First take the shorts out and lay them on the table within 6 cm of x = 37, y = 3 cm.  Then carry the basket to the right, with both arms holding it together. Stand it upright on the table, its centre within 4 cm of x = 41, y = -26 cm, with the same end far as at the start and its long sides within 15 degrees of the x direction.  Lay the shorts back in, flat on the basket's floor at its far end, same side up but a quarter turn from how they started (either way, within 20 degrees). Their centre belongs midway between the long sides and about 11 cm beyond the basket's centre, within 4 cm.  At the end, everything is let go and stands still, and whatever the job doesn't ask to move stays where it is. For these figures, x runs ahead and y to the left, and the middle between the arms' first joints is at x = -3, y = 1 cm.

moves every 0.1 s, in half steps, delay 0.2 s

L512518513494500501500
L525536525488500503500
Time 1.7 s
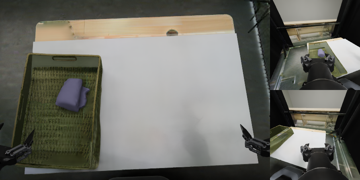C572 R585716297477560577596499529090e585673151 L419714291518557580598498479090e426669143

L534540534488500503500
L538540534488500503500e439520544
L536540534488500503500e413502551
L540544529486502502500
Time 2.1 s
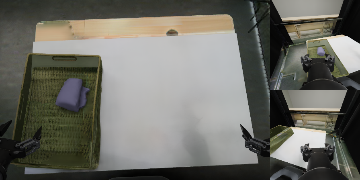C572 R585716297477560577596499529090e585673151 L423721296515564575598499481090e419673149

L536550530486502502500
L534552528484502504500
L529548525486500504500e401480596
L525540521488502503500
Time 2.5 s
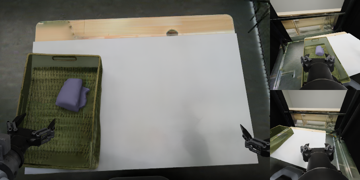C572 R585716297477560577596499529090e585673151 L430729303514570570598499482090e400671162

L518534518490502503500
L508518513e464488549
L507516509496500502500e469486542
L507518507
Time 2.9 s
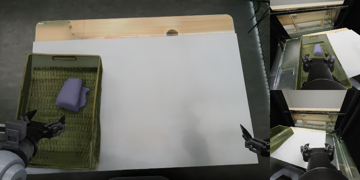C572 R585716297477560577596499529090e585673151 L435736307513575564598499481090e387670177

L507518509496500500500
L503514510494498501500e476490539
L503512508e469480544
L501512508
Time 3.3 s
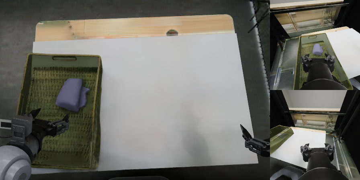C572 R585716297477560577596499529090e585673151 L437738308513577562598499481090e383669183

L503514506496500502500
L501512508e482490536
L501508506e472472538
L494506501
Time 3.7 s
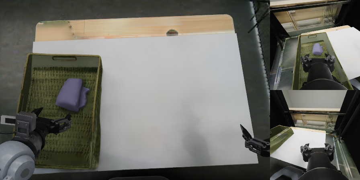C572 R585716297477560577596499529090e585673151 L438740310512578561598500482090e380668190

L496504498
L496502500
L496502500
L496502500
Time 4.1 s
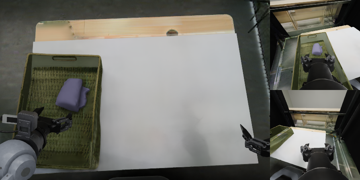C572 R585716297477560577596499529090e585673151 L438741310511579561598500481090e377665194

L496502500
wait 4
L502522518
L506544536498502500500
L509556543e506532550
L507554545e502522554
L505554542500502500500
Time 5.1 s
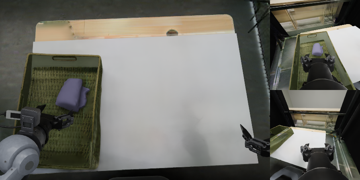C572 R585716297477560577596499529090e585673151 L439746314512579560598500481090e378670197

L507554541
L507556541500502500500
L509556543e510522551
L506550537e504510554
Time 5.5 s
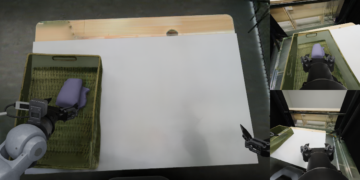C572 R585716297477560577596499529090e585673151 L440757323512579560598500480090e381676206

L504542534500502502500
L504524520500502500460
L505510505500502498460
L502500502500502500460
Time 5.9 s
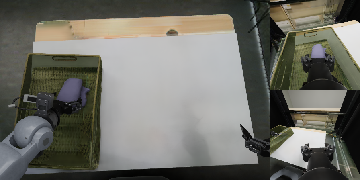C572 R585716297477560577596499529090e585673151 L441766330513579560598500479085e382679214

L500500500500500500460
L500500500500500500460
L500500500500500500460
L500502500500500500460
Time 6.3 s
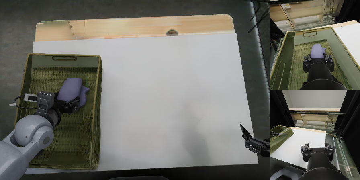C572 R585716297477560577596499529090e585673151 L442766331514579560598500479067e383680214

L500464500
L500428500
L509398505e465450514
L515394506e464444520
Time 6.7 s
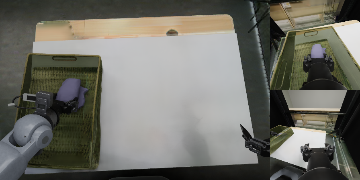C572 R585716297477560577596499529090e585673151 L440764330512580559598500480066e382678214

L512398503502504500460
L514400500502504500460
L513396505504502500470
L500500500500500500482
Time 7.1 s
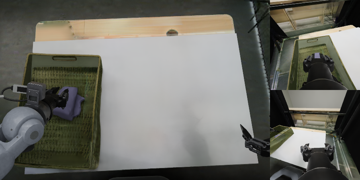C572 R585716297477560577596499529090e585673151 L440745330512580559598500480024e376669216

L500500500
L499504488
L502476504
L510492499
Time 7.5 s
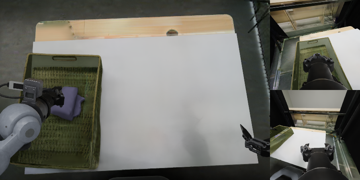C572 R585716297477560577596499529090e585673151 L439740330512580558598500480000e375667216

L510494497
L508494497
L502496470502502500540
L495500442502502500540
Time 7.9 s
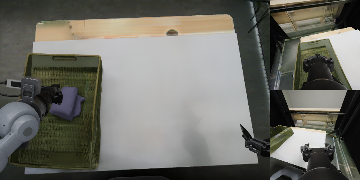C572 R585716297477560577596499529090e585673151 L439739331511580559598500480000e374666216

L493504426500502498540
L493502426500504498540e466402484
L494502430500504500540e471402493
L495504438498504500539
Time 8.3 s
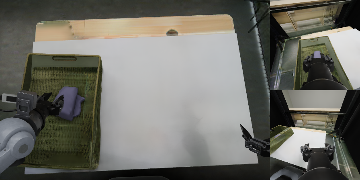C572 R585716297477560577596499529090e585673151 L437739320512579560598500480044e370655211

L500504448498502498524
L500502470500502500511
L503504473
L501500478
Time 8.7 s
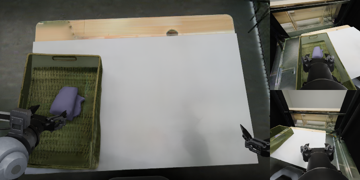C572 R585716297477560577596499529090e585673151 L435739310513579560598500479088e366640211

L501500476
L504500479
L504500481
L502500484
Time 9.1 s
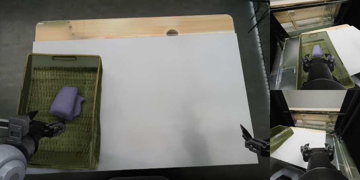C572 R585716297477560577596499529090e585673151 L434740306513579560598500479089e365635211

L502500486
L502500486
L505498487
L505498491
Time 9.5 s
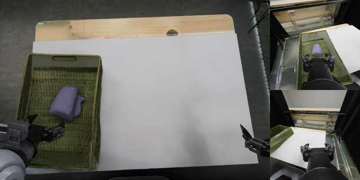C572 R585716297477560577596499529090e585673151 L434740303513579560598500479089e365631212

L505498495
L504498500
L504498500
L504498500
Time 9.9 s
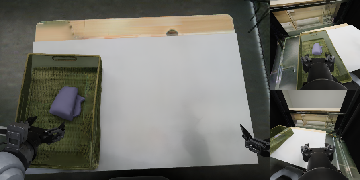C572 R585716297477560577596499529090e585673151 L434740302513579560598500479089e365630212

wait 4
L504522518500502498500
L508544535
L498558549502500500500
L496556551502500502500
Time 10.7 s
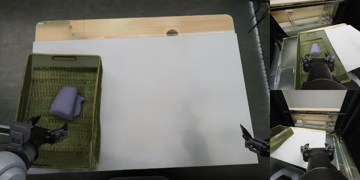C572 R585716297477560577596499529090e585673151 L437742303516579559597499476089e366635211

L496560549500500502500
L498556547500500500500
L492538531
L491534525498500502500
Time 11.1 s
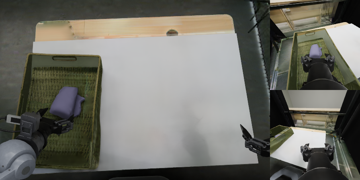C572 R585716297477560577596499529090e585673151 L439752312517578560597499474089e369654209

L495534527
L493534527
L492528521
L492524517500500502500
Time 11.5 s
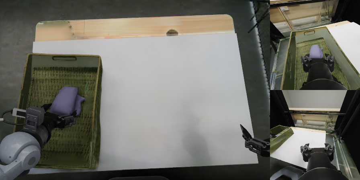C572 R585716297477560577596499529090e585673151 L440758318518578559596499473089e373662210

L493522513
L491520511
L493518509
L495518509e502504514
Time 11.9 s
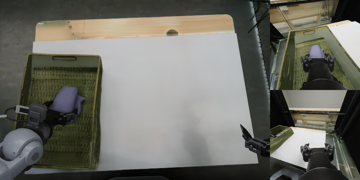C572 R585716297477560577596499529090e585673151 L440762321518578560596500472089e374666212

L495518509e500502516
L493516509
L491512507
L492508503498500500460
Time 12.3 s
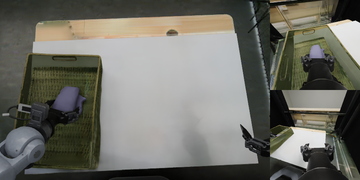C572 R585716297477560577596499529090e585673151 L440764322518578560596499472089e375667214

L492506503498500500460
L490506503500500502460
L488508501500498502460
L490508501498498502460
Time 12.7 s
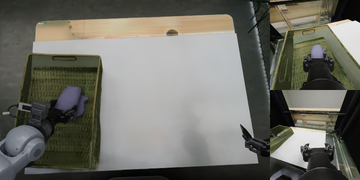C572 R585716297477560577596499529090e585673151 L441764323519578559596499471066e375668214

L492506499498498500460
L492506499498498500460
L494506497
L494506497
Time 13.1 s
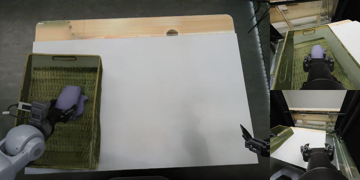C572 R585716297477560577596499529090e585673151 L440764323518578560596499472065e375668214

L496504497
L496504497
L498504496
L498504498
L498504498
L498502498
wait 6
L498466498
L498430498
L510400503
L526384513507504495490
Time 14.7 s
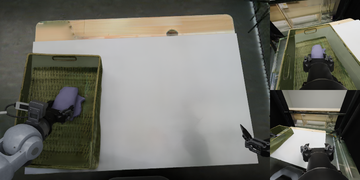C572 R585716297477560577596499529090e585673151 L437763322516580557596500474065e374665214

L524386511508504497490
L523386509506504497490
L525386509505504495490
L522384512508504497490
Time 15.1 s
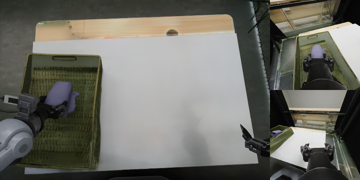C572 R585716297477560577596499529090e585673151 L436746321515581557597500474065e370655214

L521424510508504497490
L525460507506504497490
L523482503
L523482503503504496490e499494506
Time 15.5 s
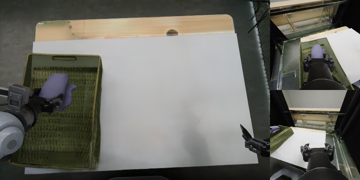C572 R585716297477560577596499529090e585673151 L436732322515580558596501474065e367646214

L523482505505504495490e498492504
L519482504506502497490
L514488502
L510492503
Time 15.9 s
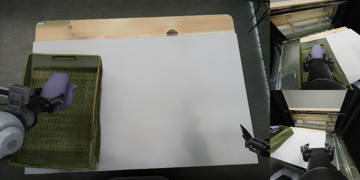C572 R585716297477560577596499529090e585673151 L437731322516579558596500473065e367645214

L506496501
L504498500
hold
hold
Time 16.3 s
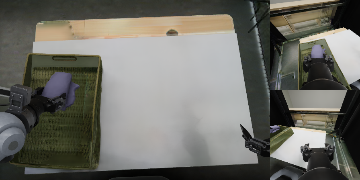C572 R585716297477560577596499529090e585673151 L439730322517579559596500472065e367646214

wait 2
L529494503500508500490
L559490503498516500490
L551490502500512498490
L549492502502512498490
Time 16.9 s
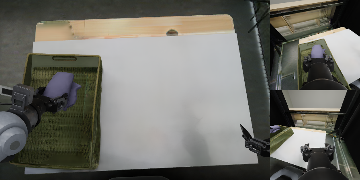C572 R585716297477560577596499529090e585673151 L442729322518579558595501469065e367648215

L558496499500516500490e508520529
L576494499500520498490e509524539
L572492499500520498490
L572494499500520498490
